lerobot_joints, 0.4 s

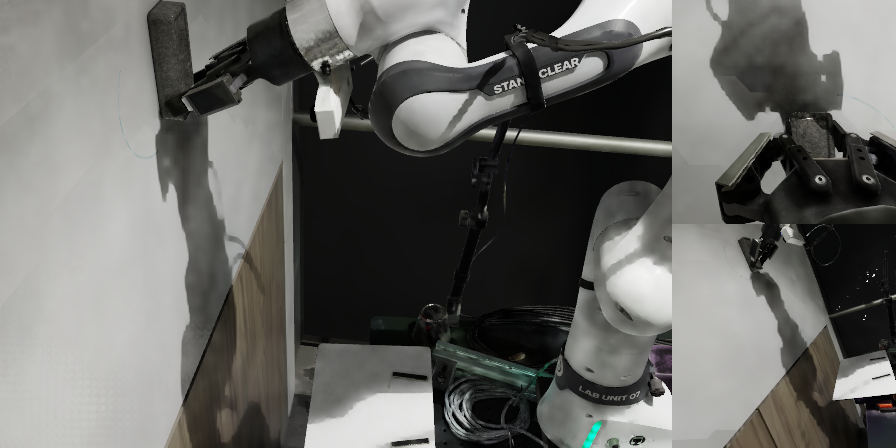R joints -10 -31 12 -142 2 172 4, 572 21 601, 88 -3 -48, 4 100 0, 50. Camera 311 770 976, 9 -80 -59, -99 -11 0
{"j1.pos": -9.7, "j2.pos": -31.2, "j3.pos": 11.7, "j4.pos": -141.7, "j5.pos": 1.9, "j6.pos": 171.5, "j7.pos": 4.0, "grip.pos": 57}

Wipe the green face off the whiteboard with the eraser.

{"j1.pos": -14.2, "j2.pos": -31.4, "j3.pos": 20.6, "j4.pos": -144.4, "j5.pos": 1.3, "j6.pos": 174.4, "j7.pos": 9.7, "grip.pos": 11}
